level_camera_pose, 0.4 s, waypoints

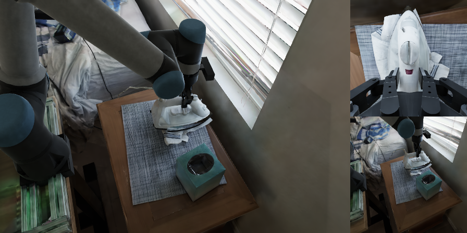R 30 644 572, -7 100 -2, 21 -1 -98, 32. Camera 788, 0 79 61, 100 0 0
R507661393493600498521499402032

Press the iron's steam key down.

R507661393493600498521500402060
